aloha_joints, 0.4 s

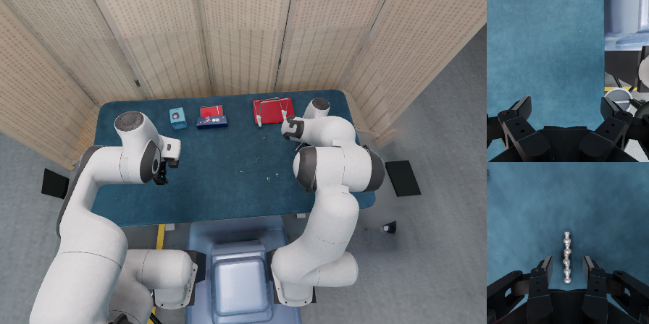R joints -4 30 -5 -118 5 148 -18, 585 -347 44, 0 0 -100, -64 -77 0, 38. L joints -1 -40 0 -153 -1 113 46, 334 242 312, -1 -1 -100, -100 3 1, 85. Camera 5 -21 1149, 39 -2 -92, -2 -100 2
[-0.013, -0.692, -0.004, -2.666, -0.011, 1.966, 0.799, 1.00, -0.067, 0.525, -0.093, -2.057, 0.085, 2.580, -0.315, 0.45]

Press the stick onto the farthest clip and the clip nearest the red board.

[-0.013, -0.692, -0.004, -2.666, -0.011, 1.966, 0.799, 1.00, -0.070, 0.574, -0.087, -2.047, 0.091, 2.618, -0.318, 0.45]
